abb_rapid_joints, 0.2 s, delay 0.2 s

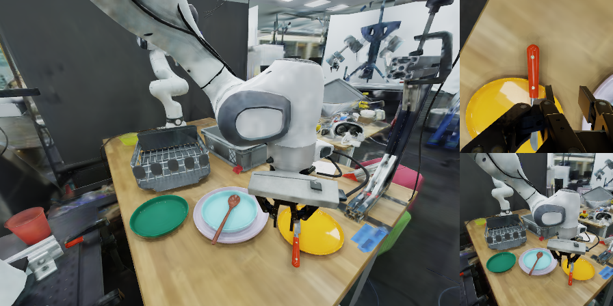R joints -16 30 -7 -113 7 144 -64, 571 -242 105, 2 0 -100, -56 83 -1, 32. Camera 293 -439 447, 51 75 -43, 81 -58 -5
MoveAbsJ [-16.2,30.4,-6.9,-112.7,7.3,143.9,-63.7], vmax, fine, tool0;
g_MoveTo 32.0;

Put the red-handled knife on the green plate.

MoveAbsJ [-17.6,36.1,-7.1,-104.4,7.1,140.3,-65.7], vmax, fine, tool0;
g_MoveTo 32.5;
